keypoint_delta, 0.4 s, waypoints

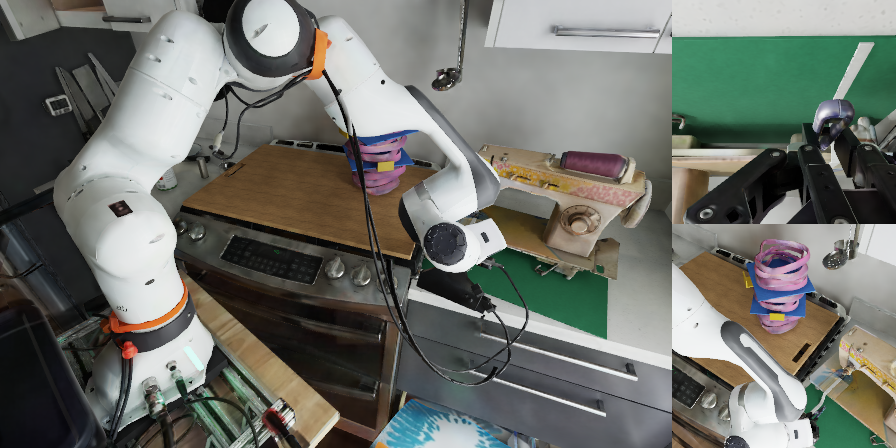R 318 579 652, 43 65 63, -83 0 56, 20. Camera 646, -1 59 81, 100 2 0

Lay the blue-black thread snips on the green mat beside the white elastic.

R510539508482499512514499489
